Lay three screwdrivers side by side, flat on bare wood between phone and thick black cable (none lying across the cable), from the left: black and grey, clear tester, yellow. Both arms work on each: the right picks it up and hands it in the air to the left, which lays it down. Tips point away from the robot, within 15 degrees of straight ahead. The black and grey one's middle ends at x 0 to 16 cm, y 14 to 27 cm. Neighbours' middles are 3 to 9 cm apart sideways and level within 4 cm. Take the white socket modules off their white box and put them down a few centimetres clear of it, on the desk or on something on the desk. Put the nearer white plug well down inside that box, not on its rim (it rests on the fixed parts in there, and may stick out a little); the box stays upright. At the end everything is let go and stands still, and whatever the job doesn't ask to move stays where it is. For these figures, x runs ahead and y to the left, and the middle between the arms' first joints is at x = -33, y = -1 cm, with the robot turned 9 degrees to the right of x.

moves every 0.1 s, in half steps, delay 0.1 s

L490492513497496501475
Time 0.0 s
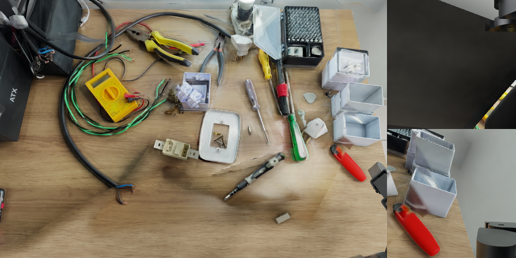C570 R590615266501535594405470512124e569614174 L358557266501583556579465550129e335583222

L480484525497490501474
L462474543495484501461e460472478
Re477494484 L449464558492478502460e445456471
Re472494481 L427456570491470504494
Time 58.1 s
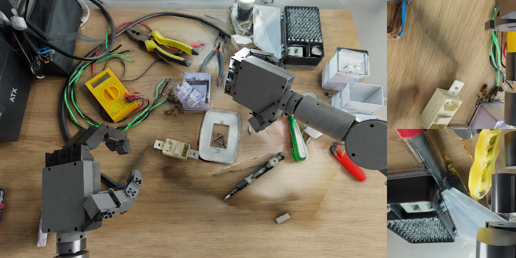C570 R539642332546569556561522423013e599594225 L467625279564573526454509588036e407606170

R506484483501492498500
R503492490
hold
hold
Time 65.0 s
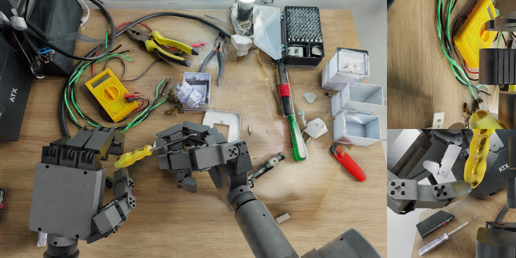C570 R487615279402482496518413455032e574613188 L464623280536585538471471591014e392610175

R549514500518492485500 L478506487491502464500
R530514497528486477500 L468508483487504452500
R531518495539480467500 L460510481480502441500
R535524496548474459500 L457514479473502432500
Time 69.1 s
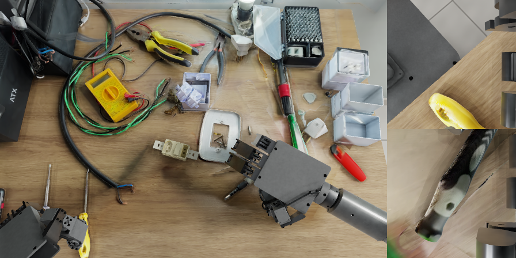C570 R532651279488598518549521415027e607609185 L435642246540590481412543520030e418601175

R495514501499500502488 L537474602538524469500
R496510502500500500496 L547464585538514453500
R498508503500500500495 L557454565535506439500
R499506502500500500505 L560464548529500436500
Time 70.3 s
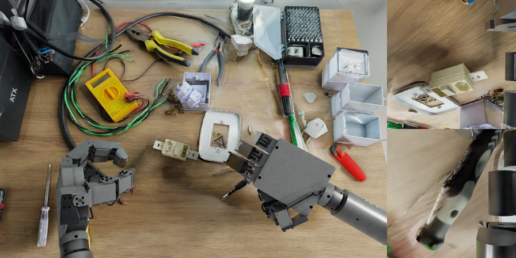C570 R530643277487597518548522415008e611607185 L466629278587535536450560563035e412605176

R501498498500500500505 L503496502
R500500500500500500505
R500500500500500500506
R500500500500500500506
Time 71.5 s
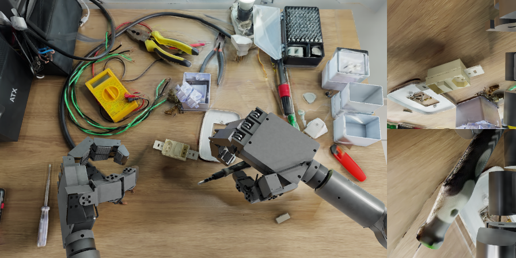C570 R516635279455586477533492406009e613604197 L467627278585536538448558563035e415603177

R440470518449528542505
R439472519449530542506
R439472519450534544506
R442474519451536543505
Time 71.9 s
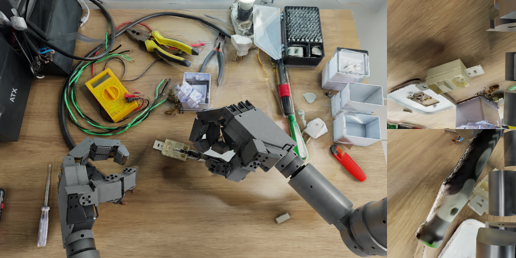C570 R503628284424554463519464409009e606605202 L467627278585536538448558563035e415603177

R440476518452536544505
R441476520454536545505
R443480521454536545505e395520469
R445482525454536545506e386510468
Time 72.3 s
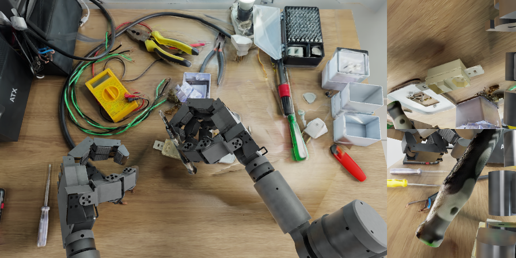C570 R490623288404512475513438423009e587611196 L467627278585536538448558563035e415603177

R457488525462532536506
R463492522469526532505
R465490512479518523505
R466488503486512512506
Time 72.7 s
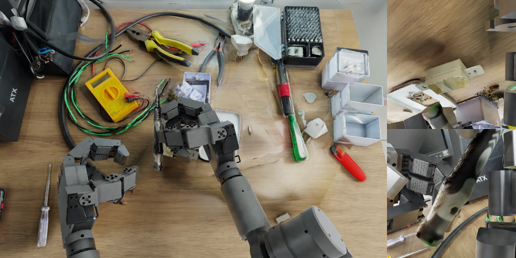C570 R481621293402482498516422439009e566611191 L467627278585536538448558563035e415603177

R468488495491506506506
R470488489498502503505
R484492492502500501505
R497498498500500500505
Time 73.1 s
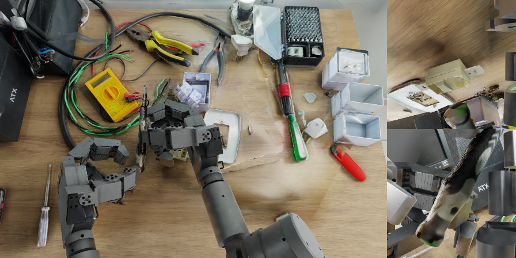C570 R475618292403477503517420442009e557609188 L467627278585536538448558563035e415603177

R502500501500500500505
R500500500500500500505
R500500500500500500505
R500500500500500500505
R500500500500500500506
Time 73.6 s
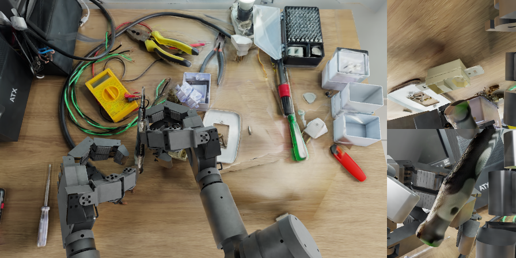C570 R474619291403477503517420442009e556609188 L467627278585536538448558563035e415603177

R500500500500500500506
R500500500500500500505
R486502496499498497505
R469502493500494496506
R467494489502496497506
R468488488501500498505
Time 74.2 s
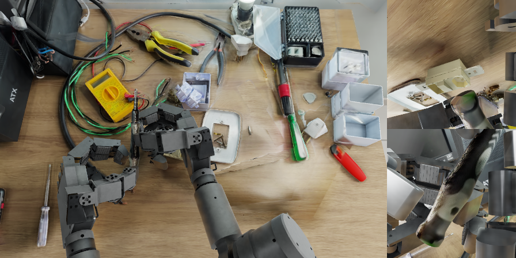C570 R471619290402479501517420443009e555609188 L467627278585536538448558563036e415603177

R482492491500500500505
R497498498500500500505e508502507
R500502500500500500505e509502508
R500500500500500500505
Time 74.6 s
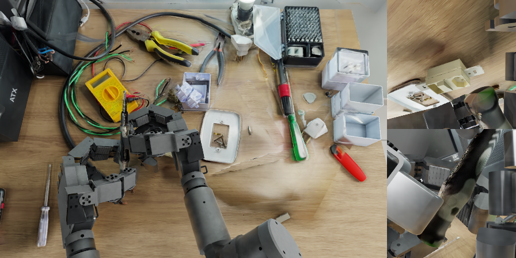C570 R467618289402479501517420443009e553608188 L467627278585536538448558563036e415603177

R500500500500500500505
R500500500500500500505
R500500500500500500506
R500500500500500500506
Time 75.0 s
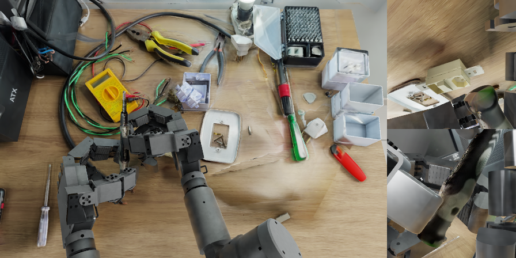C570 R467618289402479500517420443009e553608189 L467627278585536538448558563036e415603177

R500500500500500500506
R500500500500500500505 L496502500500500500491
R500500500500500500505 L493504500500500500491
R500500500500500500505 L498506503500500500493
R500500500500500500505 L504504505500500500491
R500500500500500500506 L504502505500500500496
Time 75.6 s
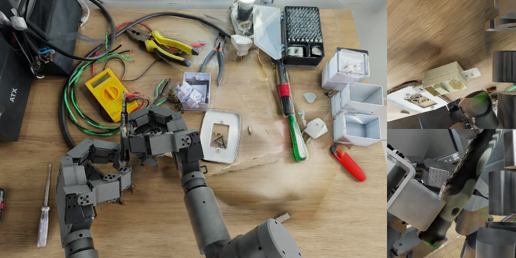C570 R467618289402480501516420443009e553608189 L466628279585536538448558562017e414604177

R500500500500500500506 L504502505500500500495
R500500500500500500505 L503502502500500500505
R500500500500500500505 L500500500500500500506
R500500500500500500506
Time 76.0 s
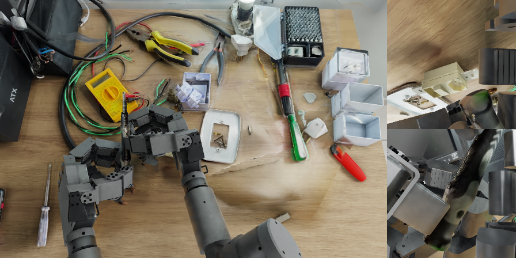C570 R468618289402480501516420443009e553608188 L467629279585536538447558562012e415603178

R500500500500500500506 L500500500500500500505
R500500500500500500505 L500500500500500500505
R500500500500500500505 L500500500500500500505
R505500499500500500520 L500500500500500500505
R511502497500500500520 L500500500500500500505
R512504496500500500518 L500500500500500500505
R510502495500500500513 L500500500500500500505
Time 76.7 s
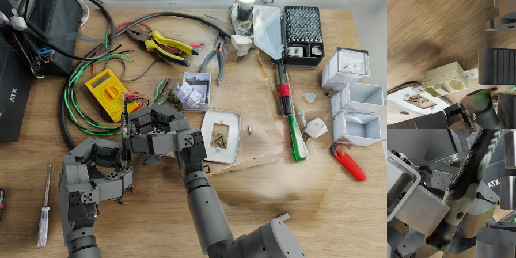C570 R469618289402480501516420442024e555609188 L467629279585536538447558562011e415603178

R523504500500500500505 L500500500500500500506
R537504504e541512509 L500500500500500500506
R550504507506500494510e550514509 L484504495496496502505
R557502511512500488510 L470508489494494506505
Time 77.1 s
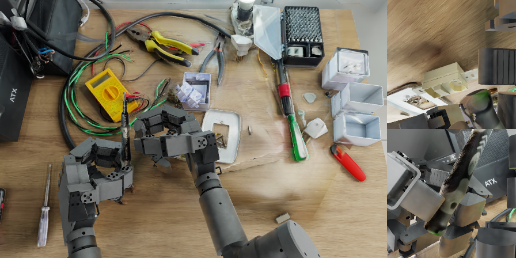C570 R475618289402480500516420442034e560610188 L467629279585537538447558562011e414603177

R543500514524500480525 L444514480493488512505
R528498515535502470522 L423524472490484517505
R525498520541504455512 L402526469484480535506
R527498525544504443505 L386526464479476550506
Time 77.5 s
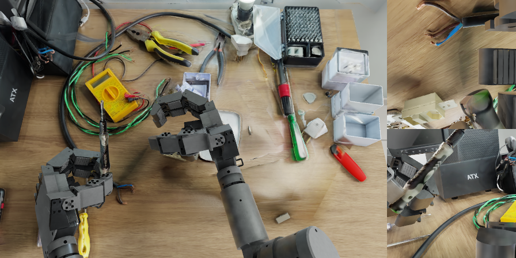C570 R484618292400500499501433426061e566612188 L453632275575550543434554552011e413604174

R527500533538506437500 L399518469479480558505
R526504534534510432500 L418514474479486562505
R524508538527510428500 L430518469476482551505
R522510541521510426500 L434524462475478541505
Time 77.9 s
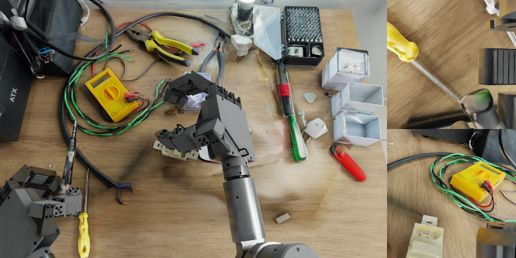C570 R489619299413548510470464412063e565611192 L432638267539583539410527534011e415603173

R516506543511504427500 L435536445472470527505
R512506542503500425500 L435546430472462516506e539478505
R502498539499492429500 L446534435474466512506
R495496535494484429500 L458518442477472512505
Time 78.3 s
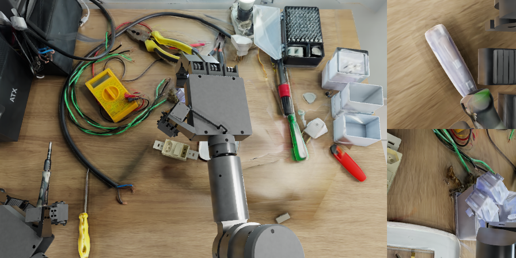C570 R493621308455588516457494410063e561606204 L417645255514596526401512507011e422599175

R481492531491472434500 L467508450482478510505
R470488526490460440500 L470504456483482509505
R467486515496456453500e521448578 L475510468487486506506
R467488508503454464500e527456560 L477516477493492503506e486512508
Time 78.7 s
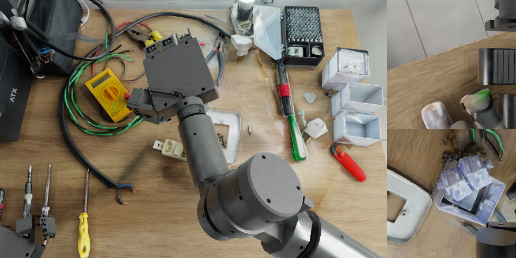C570 R489619314501600507481507402063e562596222 L410648245503599513401505490011e425598176

R475492503505462477500 L481516486497496501505e477516503
R486498501503474483500 L485516493500500500505
R498510503503486490500 L492510498500500500505
R504522500e501516487 L497502498
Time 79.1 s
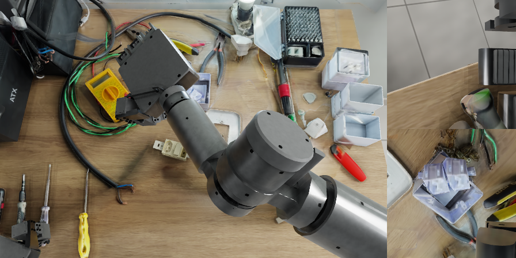C570 R484618314516598512507511401063e567589232 L406651241502599511401503487011e422599176

R505516499e496516484 L500500500500500500505
R501506498 L500500500500500500505
L500500500500500500505
L500500500500500500506
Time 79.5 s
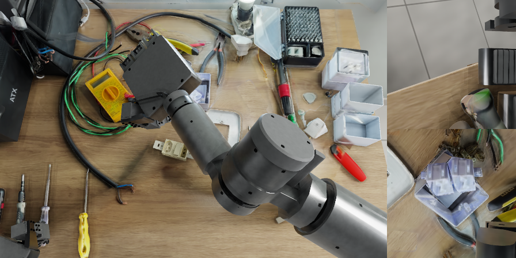C570 R485622314517598512508510401064e567591230 L406651241502599511401503486011e422599176

L500500500500500500506
R500504504503504507505 L503496499500500500517
R500508507506510513505 L504492498500500500517
R501514505510512522505 L502492497500500500512
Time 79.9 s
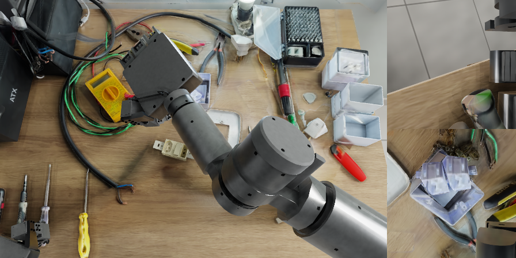C570 R485621315514598514505513401066e566593227 L406651241502599511401503487019e422599176

R502520504515514530500 L502492497500500500509
R507520500518498528500 L503496499
R508518495519482523500
R511516490518466509500 L503490499496498507500
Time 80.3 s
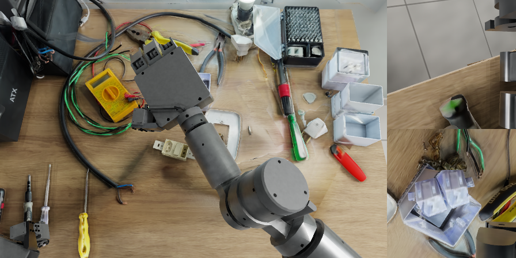C570 R485625316492597523499523403069e563602213 L407649241502599511401504487028e423599176

R510512487519456495500 L504480500493496512500
R510508487519450481500 L522482522490510505500
R510506487520448467500 L535486542485526498500
R506508494513458463500 L546484556489546495500
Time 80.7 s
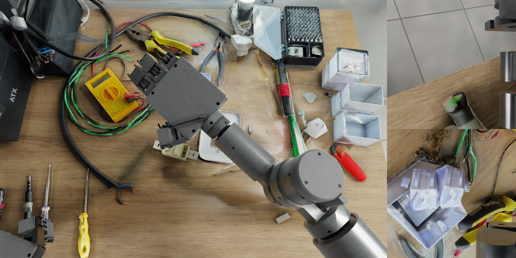C570 R486627312488594533534535413069e571603214 L410647243497600503400498491028e424598177

R503506499504470463500 L554482565495560492500e451528468
R504508505501480471500 L547478554509564494500e422538455
R505510508500488477500e515452549 L541474541519564493500
R506518506498494487500 L542484528515562502500
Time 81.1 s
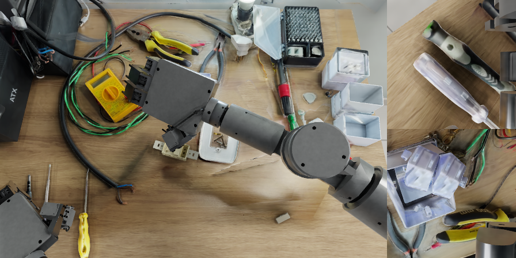C570 R487629312503594533559526423069e584592230 L420641257504600505406502535028e413603171

R510524511503498495500 L545492522513560510500
R502516504 L547498515510554515500
R498504499 L550502509508550521500
L550502509507548523500
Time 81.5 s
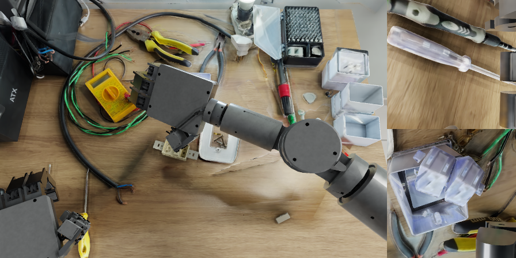C570 R488633313507594533561523424069e582592230 L431640260500599512430491571028e395608167

L550502509505548522500
L544504508505540519500
L538504507505534515500
L522510502504522509500
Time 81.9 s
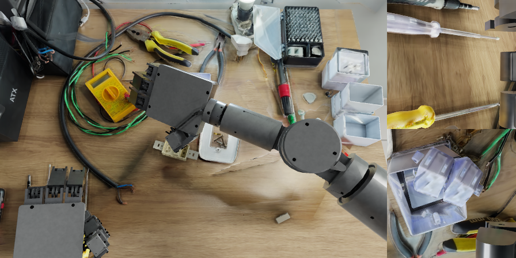C570 R488633313507594533561523424069e582592230 L441641262489598518459479589028e385610170

L508516498502508504500
L503510499
hold
hold
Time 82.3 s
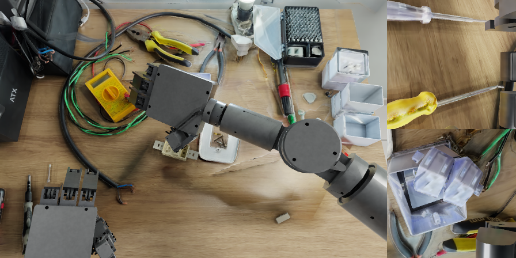C570 R488633313507594533561523424069e582592230 L443643262487597520467477591028e382610172

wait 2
R513496510494504506500 L498512496
R525490520489508510500 L494526494
R537484532482510515500 L495528497
R546482540475512518500 L496524500
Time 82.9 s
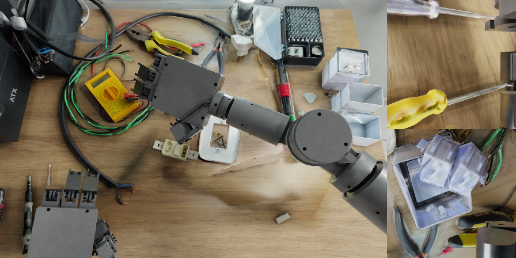C570 R491631316502596527557521421069e582591231 L443646261488597520467477591028e382610172

R539482535479512515500 L493514500
R533488530486510512500 L491506499
R518506516491504506500 L491502499
R504522505 L488500500
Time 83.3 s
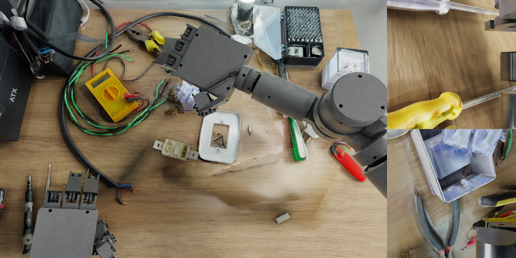C570 R500629323494599514548515414069e582589233 L441649261487597520467477591028e381610173

R498522499 L488500500
R497516498 L491502499
R498508499 L491502499
L491500499
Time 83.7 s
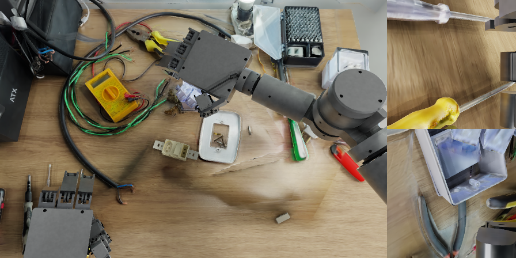C570 R500633324494599514548515414069e579588233 L439649261487597521467476591028e379610173

L496500500
hold
L504498500
L509494501
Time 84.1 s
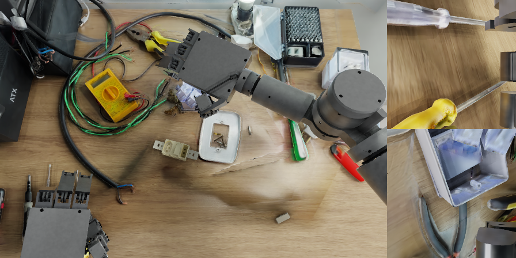C570 R500633324494599513548515414069e579588233 L438649261487597521467476591028e378610173

L504484500
L503474499
L501454498
L500438500
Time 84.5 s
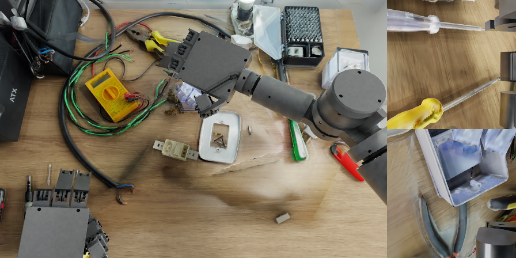C570 R500633324494599513548515414069e579588233 L439643262487597521466476591028e379610172

L500436500
L498438499
L498456499
L501472498
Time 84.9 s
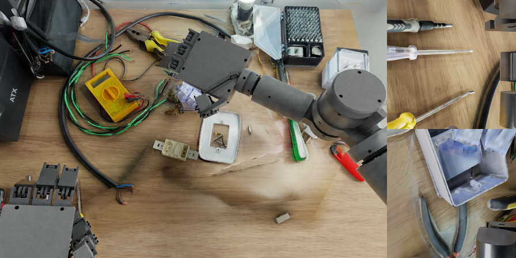C570 R500633324494599513548515414069e579588233 L439630262487597521466476591028e377610170

L500486500
hold
hold
hold
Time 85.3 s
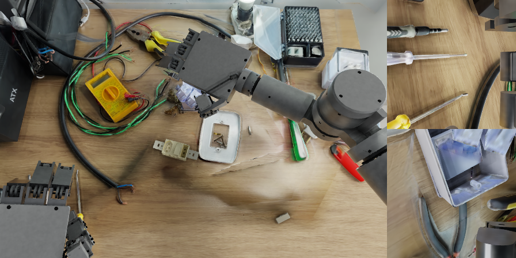C570 R500633324494599513548515414069e579588233 L439627262487597521466476591028e377610169

hold
R503504499499502502500
R503510499
R501510498
R498508499
R500508500
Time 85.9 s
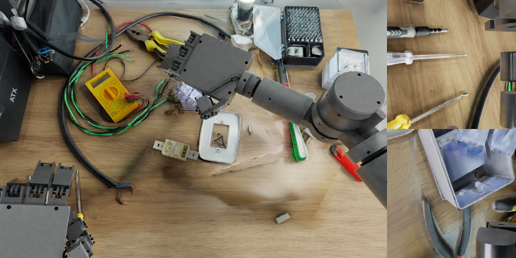C570 R500635323493599513547515413069e578589232 L439627262487597521466476591028e377610169

R500506500
R500504500500500500495
R497502501500500500495
hold
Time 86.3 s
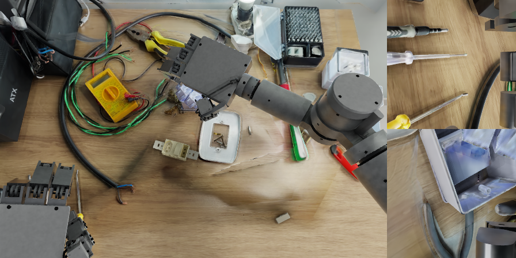C570 R500636323493599513547515413066e577589232 L439627262487597521466476591028e377610169

R497500501
hold
hold
hold
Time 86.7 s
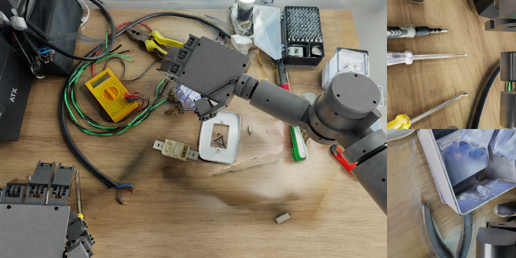C570 R500636323493599513547515413064e577589232 L439627262487597521466476591028e377610169

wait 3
R498502499500498500494
R498502499500498500494
R497500501499500502496
R497502501
hold
